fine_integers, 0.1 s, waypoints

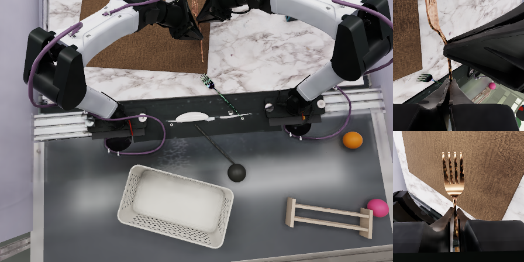R 277 -6 136, 32 66 -68, 0 -72 -70, 4. L 220 6 132, 14 -69 -71, 3 -71 70, 3. Camera -176 42 849, 14 -1 -99, -8 -100 0
27675,-614,13637,-23421,1523,-3914,385,21988,648,13243,23646,1066,1482,308

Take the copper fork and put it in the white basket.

27637,-656,13594,-23520,1518,-3877,2222,21934,623,13280,23668,1048,1497,0
